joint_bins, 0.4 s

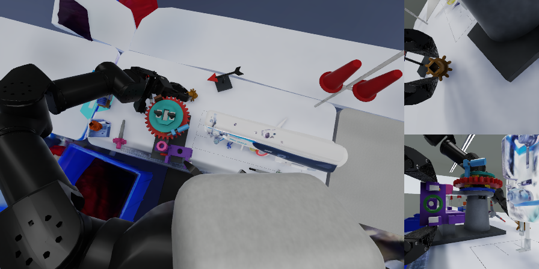R joints 20 -26 49 -100 -83 5 27, 182 134 94, 48 88 1, 2 0 -100, 77. L joints -72 57 -108 -81 -98 -15 26, 477 205 41, 25 -65 -72, 68 65 -35, 37. Camera 149 58 863, 20 5 -98, 24 -97 0

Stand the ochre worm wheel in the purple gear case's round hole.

128 128 128 128 128 128 128 173 129 125 128 132 129 128 129 34
